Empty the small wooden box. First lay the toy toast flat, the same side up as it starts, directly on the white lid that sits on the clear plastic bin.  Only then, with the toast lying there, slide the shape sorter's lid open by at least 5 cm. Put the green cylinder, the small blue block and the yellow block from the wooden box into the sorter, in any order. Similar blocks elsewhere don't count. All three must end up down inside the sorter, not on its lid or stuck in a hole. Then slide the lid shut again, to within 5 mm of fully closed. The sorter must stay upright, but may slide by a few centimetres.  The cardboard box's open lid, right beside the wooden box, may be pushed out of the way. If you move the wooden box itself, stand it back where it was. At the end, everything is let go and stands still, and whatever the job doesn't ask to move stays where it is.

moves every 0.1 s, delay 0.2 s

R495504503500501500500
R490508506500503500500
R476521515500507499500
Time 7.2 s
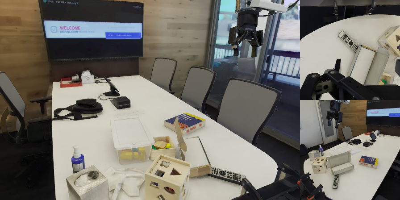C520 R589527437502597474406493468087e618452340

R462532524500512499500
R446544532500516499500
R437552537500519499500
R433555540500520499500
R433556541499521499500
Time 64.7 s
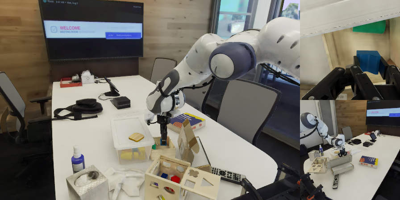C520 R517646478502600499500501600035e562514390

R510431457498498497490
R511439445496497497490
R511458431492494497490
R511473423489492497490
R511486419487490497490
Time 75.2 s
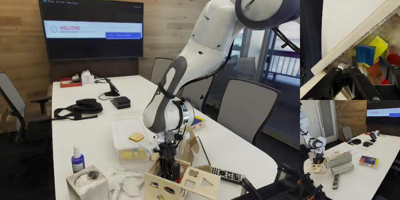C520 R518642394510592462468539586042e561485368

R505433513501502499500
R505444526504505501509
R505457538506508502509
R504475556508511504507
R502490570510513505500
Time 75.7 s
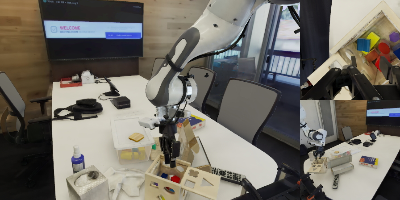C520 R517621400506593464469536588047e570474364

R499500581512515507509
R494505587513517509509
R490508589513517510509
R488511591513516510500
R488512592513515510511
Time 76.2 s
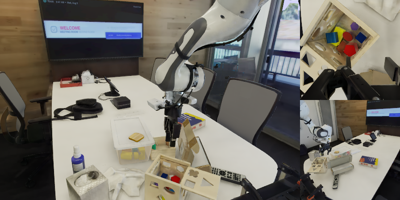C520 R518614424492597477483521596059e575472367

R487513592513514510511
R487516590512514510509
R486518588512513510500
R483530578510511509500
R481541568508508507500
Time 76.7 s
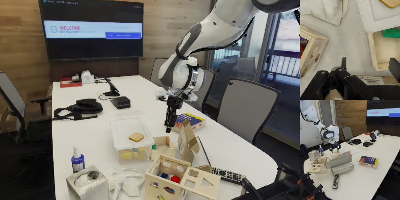C520 R517614455476597497502504600071e574478375

R478557552505505505500
R476569541503502503500
R476573531
R476573526
R477566522
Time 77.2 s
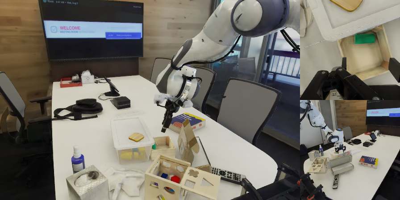C520 R514626473471595507512496599071e570492386

R478560520
R480550517
R482543515501500503500
R486533513501500503500
R488526511500501503500
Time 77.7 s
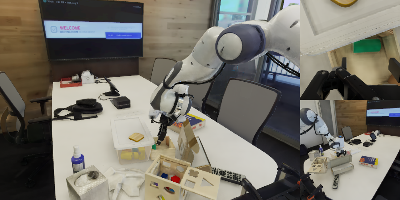C520 R509646476472596507511496599071e565509392

R492519508500501503500
R495514505500501503500
R497511504
R497510504
R497510504
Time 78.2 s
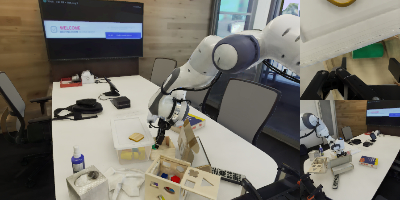C520 R507651477471595508511495599071e564515393

R497510504
R497510504
R497510504
R498510504
R498508504
R498505503
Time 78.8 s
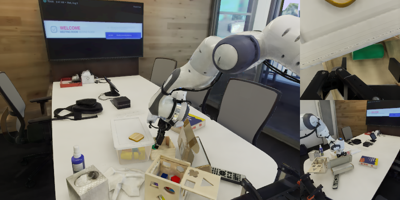C520 R507652478470595508512496599071e565515394

R498502501
R498499500
R499498499
R500498499
R501499498
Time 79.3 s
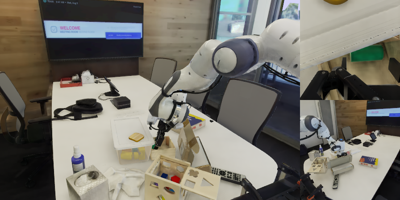C520 R506654479469595508512496599071e565518395

R502499498
R502499498
R502499498
R502499498
R502499498
R502499498
R502499498
R502499498
R502499498
R501499498
R501498499
R501498499
R501498500
R501498500
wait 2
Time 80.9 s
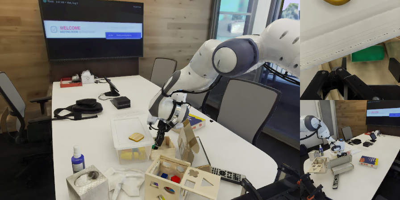C520 R506654478469595508512496599071e565518395

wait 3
R499504501
R497507502
R496509502
R495512503
R495515504
R495515504
R494515506
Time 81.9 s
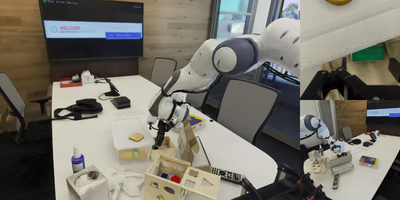C520 R506654478469595508511496599071e565517395

R492515507
R492513508
R493511508
R493510508
R493509508
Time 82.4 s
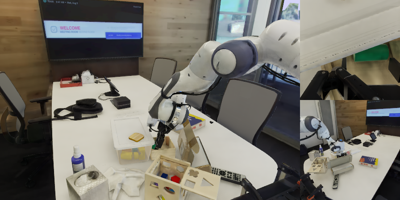C520 R506656477470595507511496599071e565519395

R493508508
R494508508
R494507507
R495505507
R496501505
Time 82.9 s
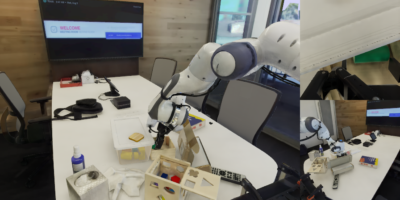C520 R506658478470595507511496599071e565520395

R498499504
R500499501
hold
R501499499
R501498498
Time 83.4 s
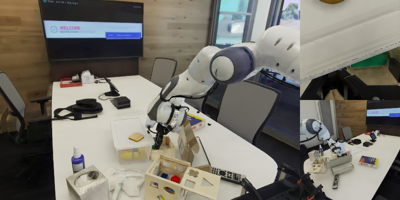C520 R504659479469595508512495599071e564523395

R501498498
R501498498
R501498498
R501498498
R501498498
R501498498
R501498498
R501498498
R501498498
R501498498
R500498498
R500499498
R501500498
R501500498
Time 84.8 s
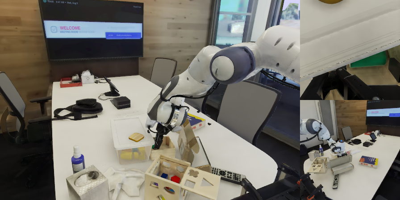C520 R505658480469595508512495599071e565523395

R501500498
hold
hold
hold
hold
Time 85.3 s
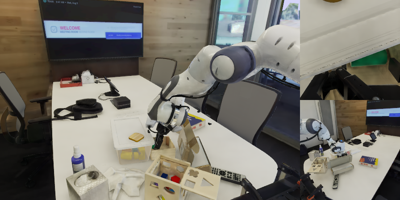C520 R505658479469595508512496599071e565523395

hold
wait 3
R500501501500500500460
R500501501500500500460
R500501501500500500460
R500501501500500500460
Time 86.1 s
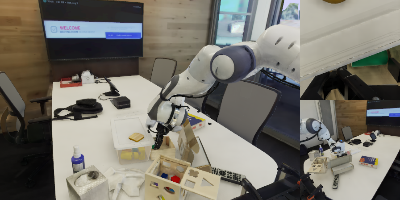C520 R505658479469595507512496599064e565522395

R500501501500500500460
R500501501500500500460
R500501501500500500460
hold
hold
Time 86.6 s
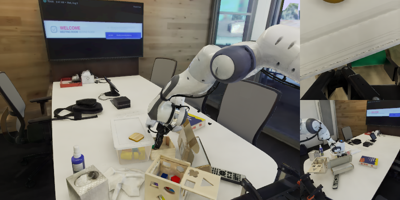C520 R505658479469595508512496599057e565522395

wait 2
R500497500
R501494500
R505484499
R508475499
R513461498
R518451496
R521440494
R524432493
R523426485
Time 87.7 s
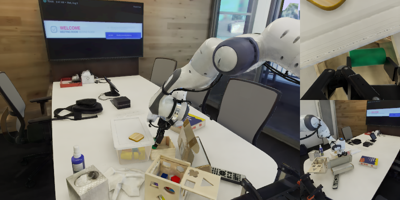C520 R507650481469595509513495599057e566515395

R521423477
R517428462500497498490
R513433449501496496490
R511450433503492492490
R511465423505489489490
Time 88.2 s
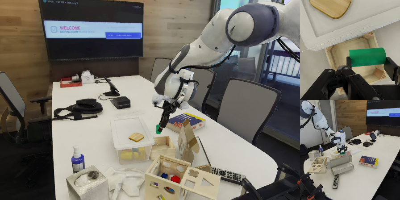C520 R511625478468594509512495599057e571495388

R511480417507487487490
R512489416510485486490
R512493417512484486490
R512492419512484486490
R511491421512484487490
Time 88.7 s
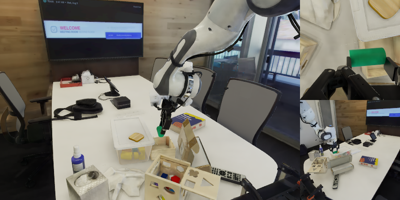C520 R512617451480598508493490599057e570478370

R510489423512484488490
R508490428511486490490
R506492433510488493490
R503495447508492497490
R501496460506495500490
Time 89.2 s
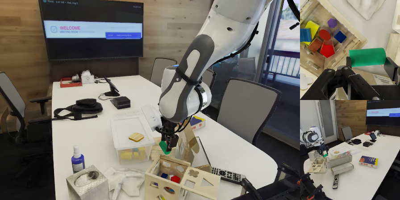C520 R515618420497599517469483594057e567471350

R500495477504498502490
R499493489503499503490
R496491499503500503490
R494489504503500504490
R493488506503500504490
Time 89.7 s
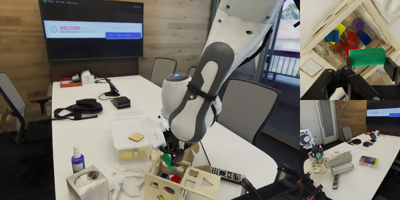C520 R517620404501598520463482591057e567470339

R492488505503500504490
R492488505502500504490
R492489504502500504490
R493490503502500504490
R496493502
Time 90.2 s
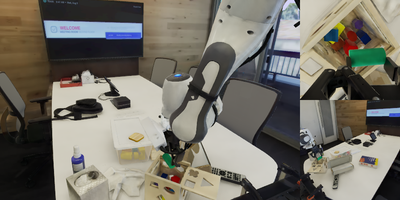C520 R517619405501598521463480591057e567469338

R498497500
hold
hold
hold
hold
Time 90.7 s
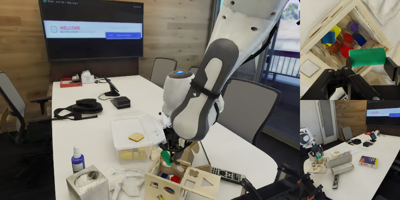C520 R515617405498597523464478591057e568469338

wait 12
R499513502
R497525503
R496538504
R495545507
R495537509
R496534509
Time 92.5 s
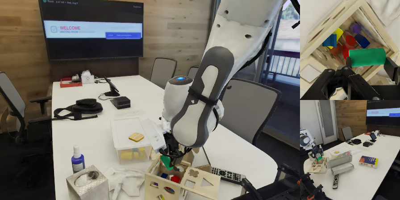C520 R516623404497597523465478591057e565471340

R495529508
R495526506
R496519505
R497516505
R497514505
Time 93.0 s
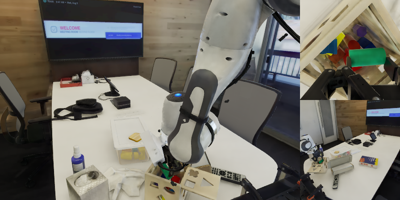C520 R516635406498597523465477591057e557480344

R497513504
R498513504
R498511504
R498511504
R498511504
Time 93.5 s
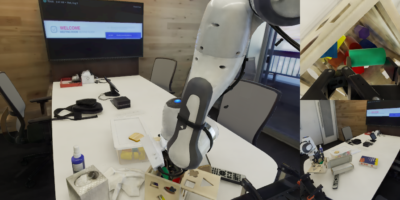C520 R516639407498597523465477591057e554483346

R499508502
R500506501
R500503501
R499502501
R499501501
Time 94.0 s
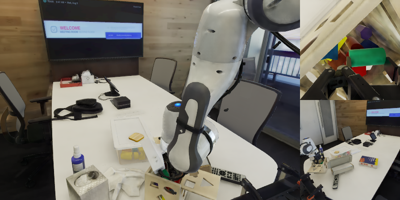C520 R516642407498597523465477591057e553485348

R499501502
R499501502
R499500502
R498500501
hold
hold
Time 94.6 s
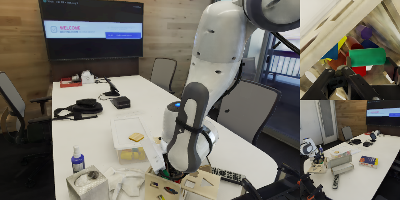C520 R516642407498597523464478591057e553485348

hold
hold
hold
hold
R501500500500501499514
R501500500500501499507
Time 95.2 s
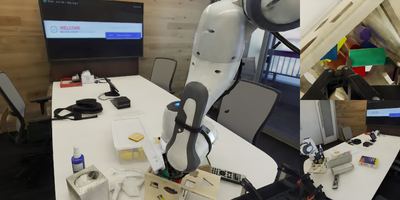C520 R516642407497597523464478590057e553485349

R501500500500501499507
hold
hold
hold
hold
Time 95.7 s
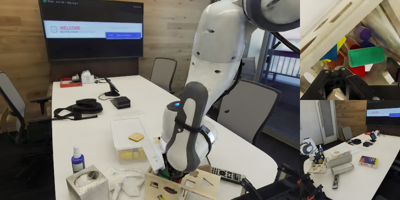C520 R516642407497597523464478591064e553486349

hold
hold
hold
hold
R501495499
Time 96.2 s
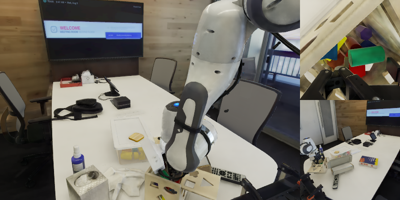C520 R516642407498597523464478590064e553486348

R501490497
R502476494
R503464490
R506448487
R509438483497499501500
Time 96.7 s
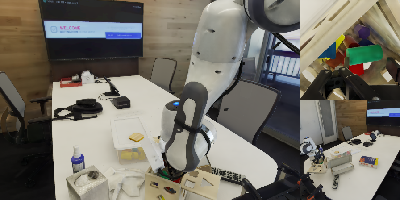C520 R516640408499597524464477590064e554484346

R521444476493496501480
R532455469489492500480
R545473464485487498460
R552485463483484498467
R548491467483484499460
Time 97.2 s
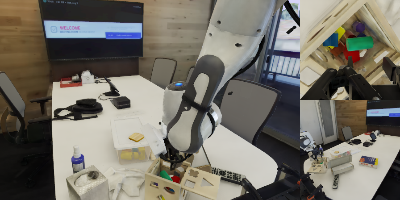C520 R518625404500598521462481590049e563473340

R541492471485485500465
R528491479489488501474
R517490483492490502483
R509491487495493502492
R505492490497495502500
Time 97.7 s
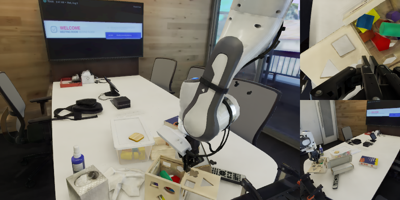C520 R533625395502600504449498586004e574466347

R503493492498496502500
R503493494498497502500
R503493495498497502500
R503493496498498502500
R503493497499498502500
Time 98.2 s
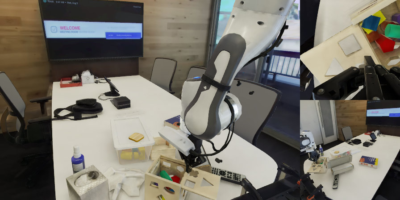C520 R534625393502600501446500584000e576465348

R503494497
R502496498
R501498498
hold
R499502501
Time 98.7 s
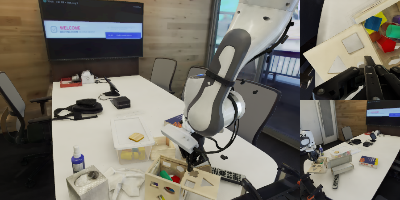C520 R535622392500600500445500583000e579463349

R499502502
R499502502
R499502502
R499502502
R499502502
R499502502
R499502502
R499502502
R499502502
R499502502
R498502502
R498501502
R498500502
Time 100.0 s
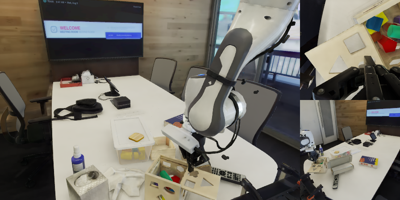C520 R535623392501600500445501583000e580463348

hold
hold
hold
hold
hold
hold
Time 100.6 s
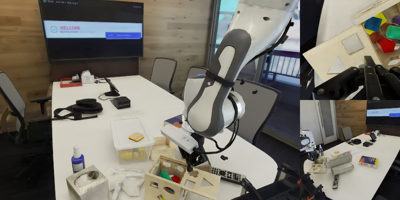C520 R534623392500600500444500583000e579463349

R501507500
R501514499
R500519499
R500521498
R499519500
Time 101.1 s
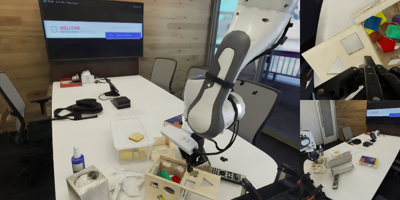C520 R535624392501600501445499583000e578464349

R498516501
R498513502
R498511501
R498511501
R498511500
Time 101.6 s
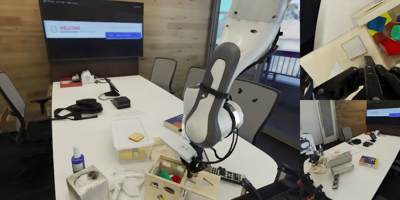C520 R535630392502600502446499584000e573467351

R500513500
R501517499
R497517501
R493517503498498499500
R483517508497498498500
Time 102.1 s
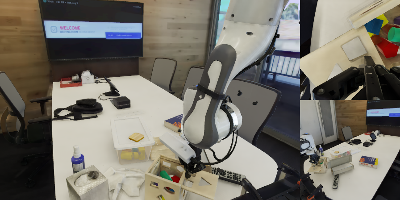C520 R533631393499600502446498584000e572469353

R475517512497498498500
R469517514497499497500
R467517515496499497500
R467517515497499496500
R471517513497499496500
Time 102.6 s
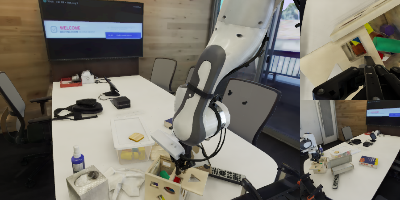C520 R523631398497600503445496583000e569471354

R479517509497500496500
R486517506497500496500
R491517504497500495500
R494517502497500495500
R496517501497500495500
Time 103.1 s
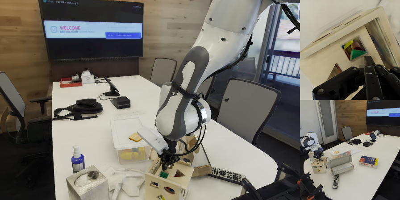C520 R512631403496600503445495583000e564475354

R498517500497500495500
R499516499496500495500
R501516498497500496500
R498515500497500496500
R497514500497500497500
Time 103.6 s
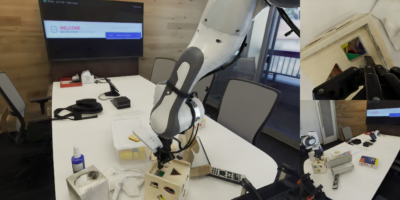C520 R508631405497600502444497583000e562477354

R496514500498500497500
R496514500498500497500
R497513500498500497500
R499513499497500497500
R500513498497500497500
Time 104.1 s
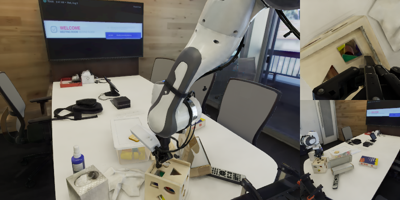C520 R506631406497600502444497583000e562477354

R501513497497500497500
R502513497498500497500
R502513497498500497500
R502513497498500497500
R502513497498500497500
R502513497498500497500
R502507497497500497500
R503501498497500497500
R504486497497500497500
R505470497498500497500
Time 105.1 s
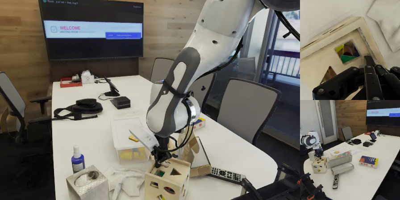C520 R506631407498600502444497583000e562478354

R504452495497500498540
R504437491497501499540
R504435489496501500540
R506439488495501500540
R508454488495500499540
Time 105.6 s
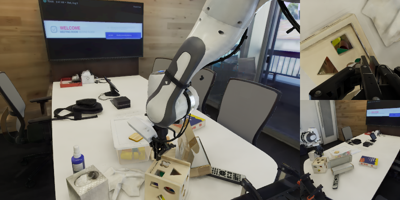C520 R505621409500600504444497583015e565474351

R508468489496500499540
R509482489496500499540
R509491488496500498540
R510495488496500498534
R509496489497500498526
